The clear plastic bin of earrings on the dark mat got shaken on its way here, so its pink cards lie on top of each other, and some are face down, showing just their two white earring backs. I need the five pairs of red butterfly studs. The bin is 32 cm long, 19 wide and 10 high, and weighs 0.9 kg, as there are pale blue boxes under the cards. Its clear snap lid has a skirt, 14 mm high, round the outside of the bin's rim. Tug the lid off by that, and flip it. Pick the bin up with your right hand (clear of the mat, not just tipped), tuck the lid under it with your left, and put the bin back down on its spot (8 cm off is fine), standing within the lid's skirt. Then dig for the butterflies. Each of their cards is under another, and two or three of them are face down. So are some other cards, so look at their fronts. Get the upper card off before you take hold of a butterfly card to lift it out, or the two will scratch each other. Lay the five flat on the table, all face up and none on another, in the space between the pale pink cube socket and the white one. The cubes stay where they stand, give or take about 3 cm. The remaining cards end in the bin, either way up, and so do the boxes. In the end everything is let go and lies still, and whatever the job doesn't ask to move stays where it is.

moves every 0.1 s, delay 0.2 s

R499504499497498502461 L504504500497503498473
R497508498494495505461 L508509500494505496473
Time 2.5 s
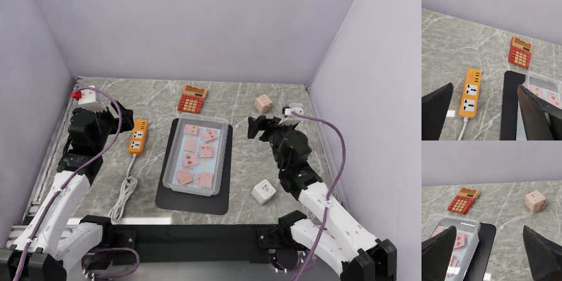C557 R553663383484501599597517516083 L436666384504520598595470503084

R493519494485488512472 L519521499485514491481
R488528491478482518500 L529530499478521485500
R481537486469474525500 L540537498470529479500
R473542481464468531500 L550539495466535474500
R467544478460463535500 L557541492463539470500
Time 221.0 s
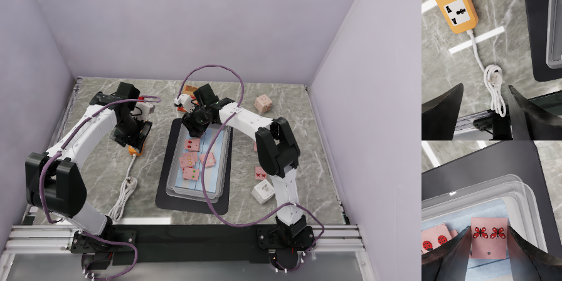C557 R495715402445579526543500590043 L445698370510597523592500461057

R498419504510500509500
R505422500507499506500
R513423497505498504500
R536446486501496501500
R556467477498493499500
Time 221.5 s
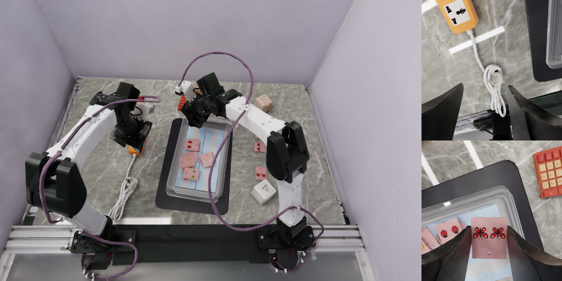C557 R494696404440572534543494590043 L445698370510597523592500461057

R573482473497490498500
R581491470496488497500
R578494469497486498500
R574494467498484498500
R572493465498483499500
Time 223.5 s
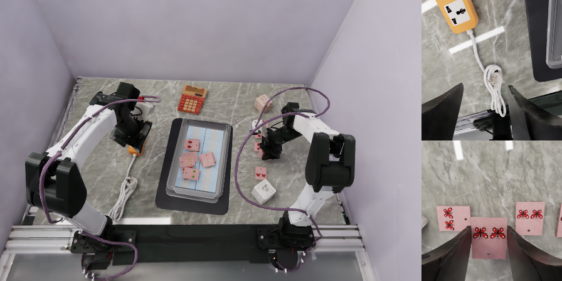C557 R564720379441581503511505599043 L445698370510597523592500461057

R497514505502500505500
R497507502501501505500
R497502499500501505500
R497499498499501506500
R497499496498501506500
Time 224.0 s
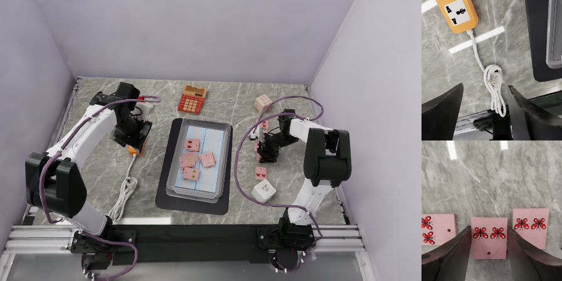C557 R564729381441581506511501599043 L445698370510597523592500461057

R497498495497500506500
R496498494497500505500
R497499494497500504500
R498499494497500503500
R499500495497500502500
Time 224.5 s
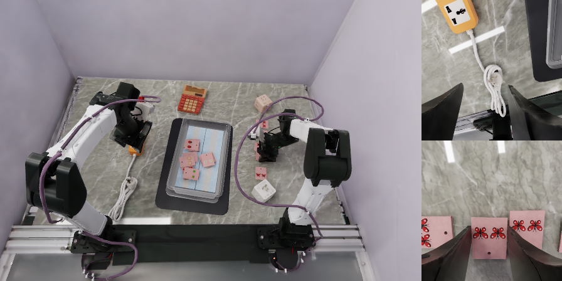C557 R563729382439579507511499599043 L445698370510597523592500461057

R499500496
R500500498
hold
hold
R500499502
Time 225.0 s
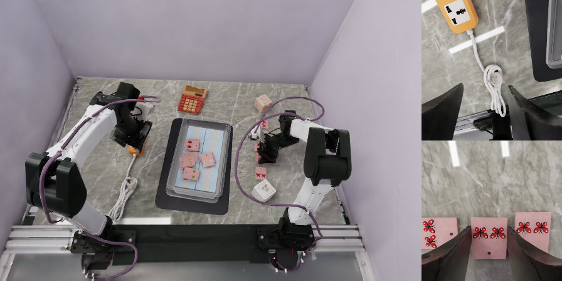C557 R563729381437578505511503599043 L445698370510597523592500461057

R500499503
R501499503
R501499503
R501499502
R500499502
R501499502
R501496503502500500514
R501492504503500499508
R500482504507500500506
R500471505511500500500
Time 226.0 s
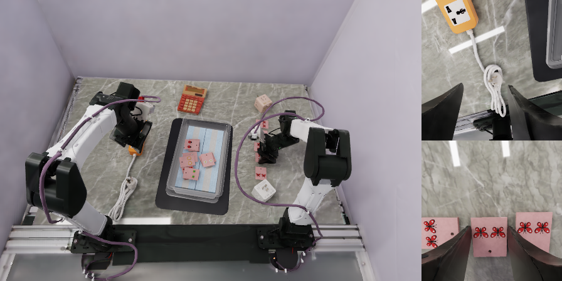C557 R563729380437578505511503599049 L445698370510597523592500461057

R501459504515501501500
R501451501517501502500
R507449500511509499500
R512450501503517496500
R522449499492532491500
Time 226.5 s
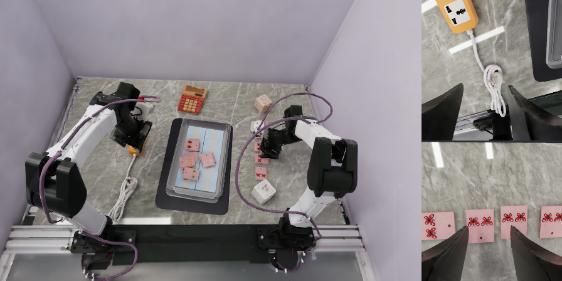C557 R564717383438576517512488598051 L445698370510597523592500461057

R533443500484545486500
R537451499479549484500
R537463494476549484500
R527484488477537487500
R519500485480527490500
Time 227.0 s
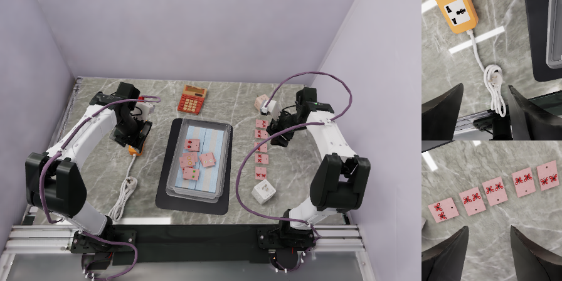C557 R572696386455583532546491588051 L445698370510597523592500461057

R511510484484516493500
R506510486489510494500
R504505493495506495500
R503503497498504496500
R502502499499502496500
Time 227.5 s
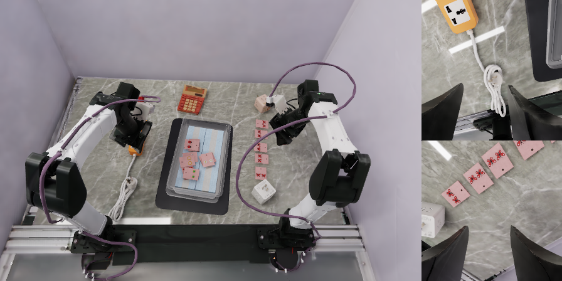C557 R577695382469592524567503574051 L445698370510597523592500461057

R502502499499502497500
R502502499499502497500
R502502500499502497500
R501502500500501497500
hold
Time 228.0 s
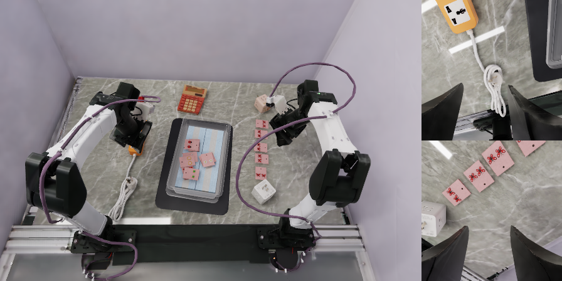C557 R577695382470592524569503573051 L445698370510597523592500461057

hold
hold
hold
hold
hold
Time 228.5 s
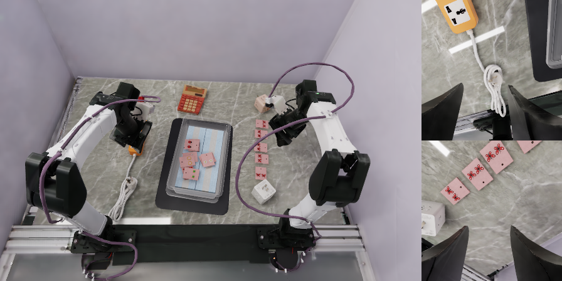C557 R578695382473593523569502572051 L445698370510597523592500461057

hold
hold
hold
hold
hold
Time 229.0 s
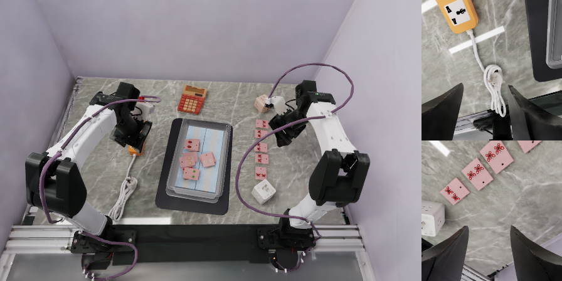C557 R578696382473593523569502572051 L445698370510597523592500461057

hold
hold
hold
hold
hold
